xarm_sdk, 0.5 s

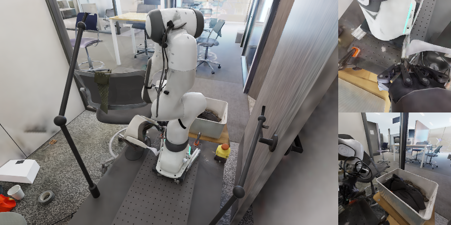R 114 121 157, -44 -20 -88, -42 91 0, 11. Camera -595 -167 926, 75 27 -61, 35 -94 1
arm.set_servo_cartesian([113.8, 121.2, 157.5, -180.0, -28.9, -155.3])
arm.set_gripper_position(109)

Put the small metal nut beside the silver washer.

arm.set_servo_cartesian([115.1, 119.9, 162.8, -180.0, -28.7, -155.6])
arm.set_gripper_position(0)
